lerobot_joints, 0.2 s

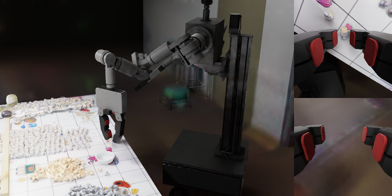R joints 104 -88 70 89 -12 -58 -158, 701 -420 -41, 74 -3 -68, 0 -100 5, 106. L joints -143 -94 43 -88 45 120 -20, 427 643 12, 1 0 -100, 96 -27 0, 42. Torso joints 496. Base. Head 52 37. Camera -341 2122 855, 34 -88 -34, -93 -36 0
{"right_j1.pos": 104.3, "right_j2.pos": -88.2, "right_j3.pos": 70.2, "right_j4.pos": 89.3, "right_j5.pos": -12.3, "right_j6.pos": -58.2, "right_j7.pos": -158.2, "right_grip.pos": 100, "left_j1.pos": -143.4, "left_j2.pos": -93.5, "left_j3.pos": 42.6, "left_j4.pos": -88.2, "left_j5.pos": 45.4, "left_j6.pos": 119.6, "left_j7.pos": -19.5, "left_grip.pos": 40, "t1.pos": 496.0, "forward.pos": 0.0, "left.pos": 0.0, "turn_left.pos": 0.0, "pan.pos": 51.6, "tilt.pos": 37.1}

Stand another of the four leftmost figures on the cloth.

{"right_j1.pos": 104.3, "right_j2.pos": -88.2, "right_j3.pos": 70.2, "right_j4.pos": 89.3, "right_j5.pos": -12.3, "right_j6.pos": -58.2, "right_j7.pos": -158.2, "right_grip.pos": 100, "left_j1.pos": -143.1, "left_j2.pos": -93.5, "left_j3.pos": 42.5, "left_j4.pos": -88.2, "left_j5.pos": 45.3, "left_j6.pos": 119.4, "left_j7.pos": -19.6, "left_grip.pos": 26, "t1.pos": 496.0, "forward.pos": 0.0, "left.pos": 0.0, "turn_left.pos": 0.0, "pan.pos": 51.5, "tilt.pos": 37.1}
